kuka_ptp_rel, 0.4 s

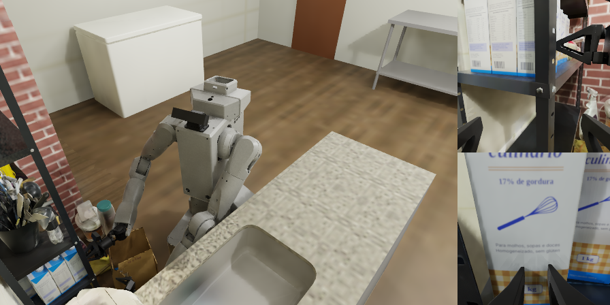R joints 5 -39 21 94 -35 15 -35, 605 -385 65, 97 -26 2, -26 -97 0, 21. L joints 41 -12 -19 -8 19 -46 72, 638 -197 -8, 14 -97 21, -99 -15 -1, 89. Torso joints -599. Base. Camera 1118 636 1402, -72 -34 -61, -42 91 0

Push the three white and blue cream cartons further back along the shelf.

R: PTP_REL {A1 -1.10, A2 0.51, A3 0.35, A4 -1.25, A5 0.58, A6 0.62, A7 0.94}
R: GRIP(20.6)
L: GRIP(89.1)
